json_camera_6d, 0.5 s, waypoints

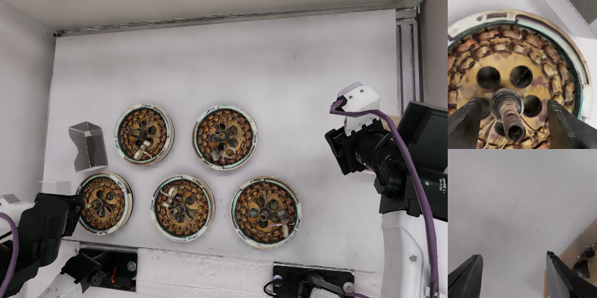R 257 -12 517, -13 -39 91, 85 -52 -11, 45. L -399 150 642, -39 -33 86, 43 -89 -15, 46. Camera 698, -19 -9 -98
{"right": {"position": [0.257, -0.012, 0.517], "rotation": [-0.518, -0.757, -0.399, 0.846, -0.523, -0.105], "gripper": 0.045}, "left": {"position": [-0.399, 0.150, 0.642], "rotation": [-0.812, -0.309, -0.494, 0.429, -0.891, -0.148], "gripper": 0.046}}

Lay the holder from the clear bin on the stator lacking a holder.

{"right": {"position": [0.257, -0.012, 0.517], "rotation": [-0.518, -0.756, -0.400, 0.846, -0.523, -0.107], "gripper": 0.046}, "left": {"position": [-0.456, 0.133, 0.636], "rotation": [-0.834, 0.136, -0.534, -0.006, -0.971, -0.239], "gripper": 0.034}}
